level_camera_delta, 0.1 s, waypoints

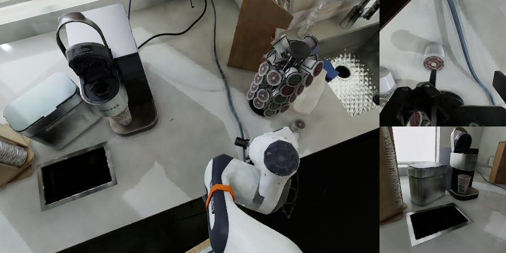R 218 738 214, 12 93 34, -94 -1 35, 74. Camera 860, 0 93 36, 100 0 0

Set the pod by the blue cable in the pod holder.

R530503507498504499501
